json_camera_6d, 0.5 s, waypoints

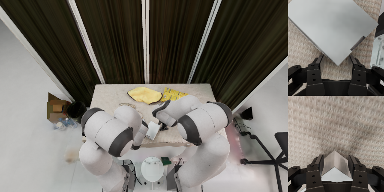R 135 252 1201, -31 60 74, 25 80 -55, 40. L -6 299 1166, 36 45 82, 23 80 -55, 40. Camera 1169, -2 -56 -82
{"right": {"position": [0.135, 0.252, 1.201], "rotation": [0.918, -0.014, 0.397, 0.249, 0.798, -0.549], "gripper": 0.040}, "left": {"position": [-0.006, 0.299, 1.166], "rotation": [0.904, -0.386, -0.182, 0.234, 0.805, -0.545], "gripper": 0.040}}

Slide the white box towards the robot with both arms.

{"right": {"position": [0.129, 0.254, 1.198], "rotation": [0.919, -0.002, 0.393, 0.241, 0.794, -0.559], "gripper": 0.040}, "left": {"position": [0.003, 0.300, 1.170], "rotation": [0.901, -0.398, -0.170, 0.247, 0.795, -0.553], "gripper": 0.040}}
